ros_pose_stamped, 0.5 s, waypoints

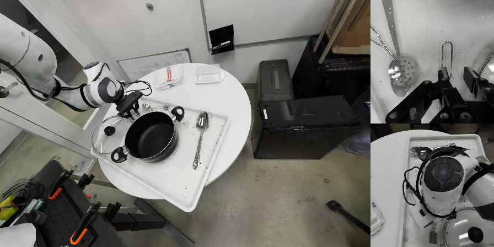R 568 189 37, -2 1 -100, -99 11 2, 30. Camera 391 -463 604, 35 49 -80, 52 -81 -26
pose: {position: {x: 0.5676, y: 0.1886, z: 0.0371}, orientation: {x: 0.665, y: -0.746, z: -0.010, w: 0.002}}
gripper: {position: 0.0298}

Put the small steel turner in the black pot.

pose: {position: {x: 0.5767, y: 0.1880, z: 0.0177}, orientation: {x: 0.666, y: -0.746, z: -0.002, w: -0.002}}
gripper: {position: 0.0300}
